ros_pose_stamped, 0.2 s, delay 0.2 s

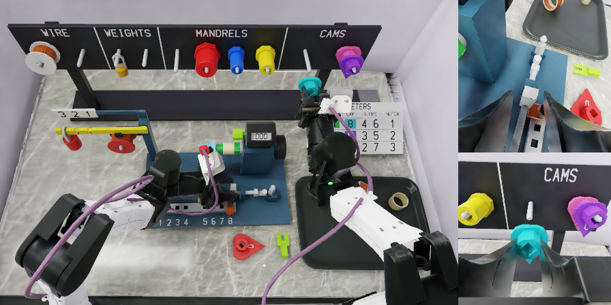R 474 -210 286, 98 2 20, 1 -100 3, 30. L 320 -31 96, 19 -96 -22, -96 -22 17, 42. Camera -24 5 951, 46 -3 -89, -2 -100 3
right_pose: {position: {x: 0.4742, y: -0.2100, z: 0.2862}, orientation: {x: 0.631, y: 0.017, z: 0.776, w: 0.006}}
right_gripper: {position: 0.0299}
left_pose: {position: {x: 0.3200, y: -0.0309, z: 0.0955}, orientation: {x: 0.643, y: -0.444, z: 0.446, w: 0.437}}
left_gripper: {position: 0.0421}

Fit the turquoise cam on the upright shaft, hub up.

right_pose: {position: {x: 0.3796, y: -0.1982, z: 0.2391}, orientation: {x: 0.717, y: 0.229, z: 0.657, w: -0.043}}
right_gripper: {position: 0.0000}
left_gripper: {position: 0.0424}
